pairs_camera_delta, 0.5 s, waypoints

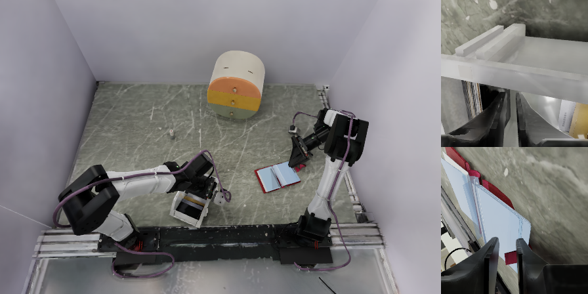R 292 68 1043, -77 53 35, 54 25 80, 18. L -68 151 957, 41 34 85, -38 91 -18, 8. Camera 938, 4 -51 -86

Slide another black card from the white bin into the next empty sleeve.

R: position x=+0 y=+0 z=+0 rotation rx=+0.0 ry=+0.1 rz=+0.0 grip=+1 | L: position x=+9 y=-18 z=+4 rotation rx=+2.2 ry=+1.2 rz=-1.7 grip=-1
